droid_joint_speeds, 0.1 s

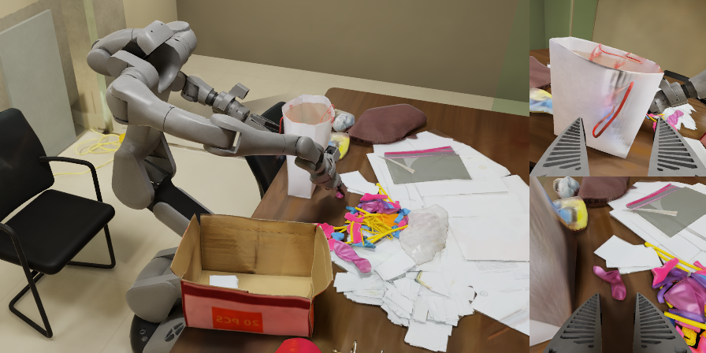R joints 13 -9 -112 -68 78 -24 17, 554 217 51, 15 62 -77, 97 -23 0, 57. L joints 159 -18 -8 -166 -19 13 -16, 298 266 215, 93 2 -36, 14 -94 30, 119. Camera 902 -1456 1265, -29 77 -56, 94 35 0

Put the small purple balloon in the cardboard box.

[-0.14, 0.22, 0.00, 0.37, -0.07, 0.10, 0.12, 0.52, 0.00, 0.00, 0.00, 0.00, 0.00, 0.00, 0.00, 0.01]
